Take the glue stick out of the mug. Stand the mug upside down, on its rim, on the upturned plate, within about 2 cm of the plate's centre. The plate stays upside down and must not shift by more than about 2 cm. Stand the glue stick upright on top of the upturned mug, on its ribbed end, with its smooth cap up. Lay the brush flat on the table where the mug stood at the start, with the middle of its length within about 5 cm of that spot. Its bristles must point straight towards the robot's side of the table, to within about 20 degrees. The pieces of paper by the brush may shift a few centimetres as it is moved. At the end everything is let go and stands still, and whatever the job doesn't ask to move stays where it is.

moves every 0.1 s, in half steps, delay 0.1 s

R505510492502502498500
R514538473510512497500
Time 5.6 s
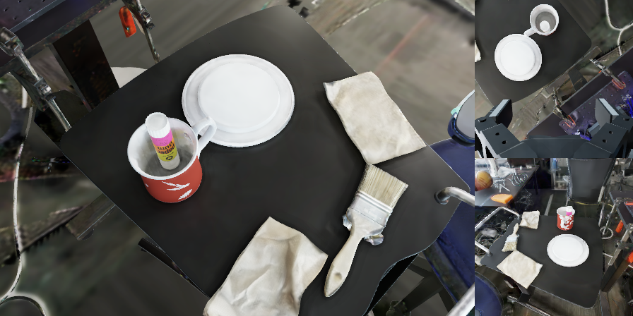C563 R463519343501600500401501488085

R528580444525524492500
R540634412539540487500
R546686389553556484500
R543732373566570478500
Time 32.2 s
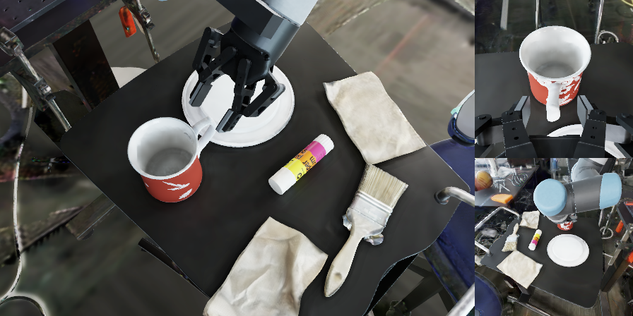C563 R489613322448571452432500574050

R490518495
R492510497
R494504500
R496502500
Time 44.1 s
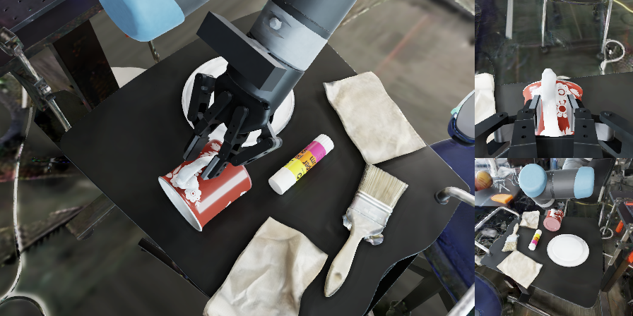C563 R489606302447569451433500574028

hold
hold
R498500500500500500472
R498500500500500500472
R498500500500500500472
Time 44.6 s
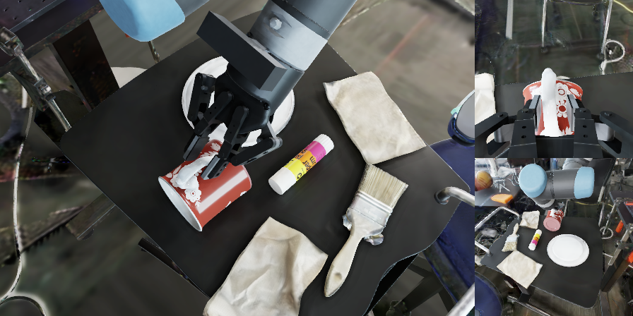C563 R489606302447569451433500574028

hold
R500500500500500500484
R500500500500500500488
R500500500500500500488
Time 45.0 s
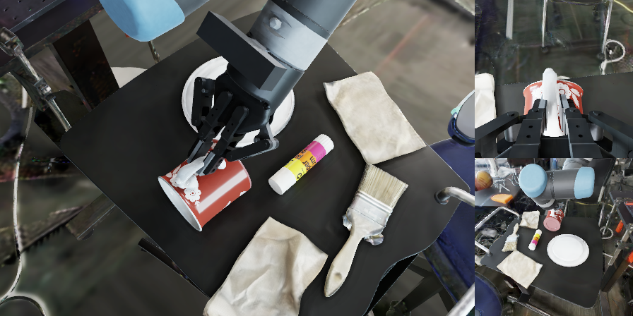C563 R489606302447569451433500574012

R500500500500500500488
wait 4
R500492504508498495490
R502484506515496491490
R501482510529492482490
R503480510538490474490
R505480512546488467490
R507480513551486463490
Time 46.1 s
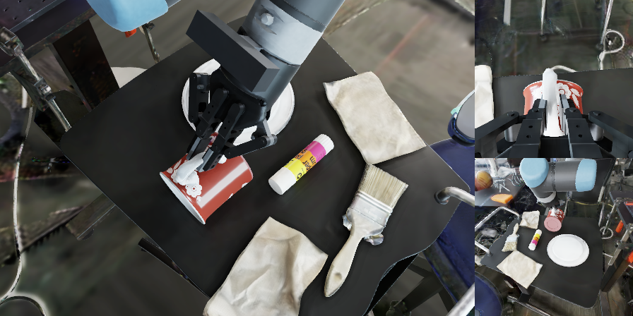C563 R489605303452577458431496572012

R507478515553484461490
R509478517555484462490
R509476519555484460490
R509476521555484460490
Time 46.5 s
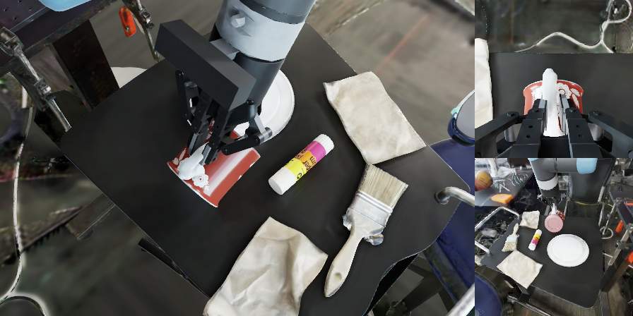C563 R489604305467591474426492566012

R508474523555486460490
R508474525555486460490
R508472527555486460490
R510470527553486459490
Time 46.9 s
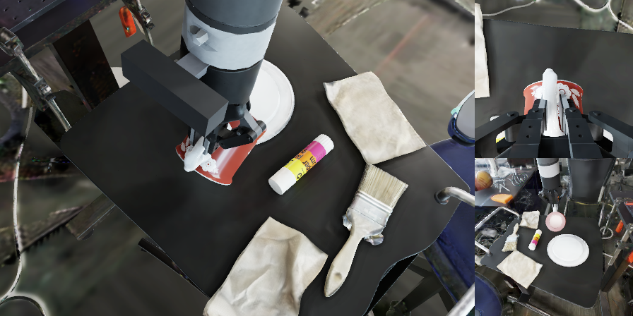C563 R490602308485599498420489558012

R510468527553486459490
R512468527553486459490
R511472519540488469490
R507478511528492478490
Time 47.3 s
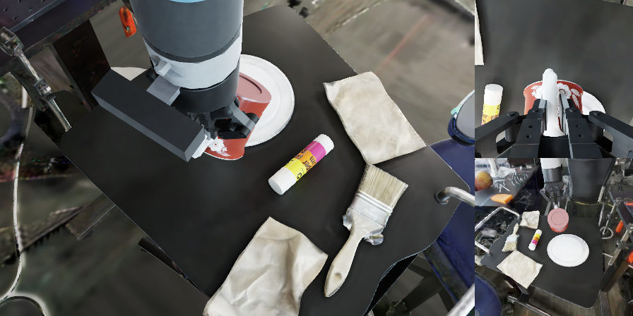C563 R491599312500598521415490551012

R506482504515496487490
R504486498506498494490
R504488496
R504490496
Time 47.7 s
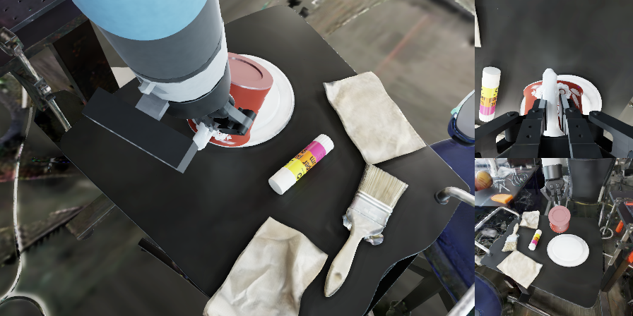C563 R491598313505596527413490549012

R504492496
R502494496
R502496498
hold
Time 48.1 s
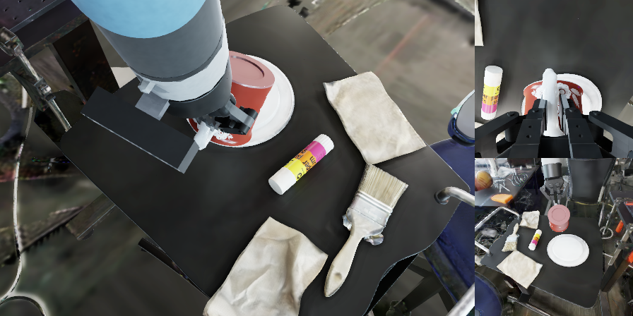C563 R491597313505596527413491549012

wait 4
R501518512508496497490
R503550542529488486490
R509588581554480470490
R513612611573478455490
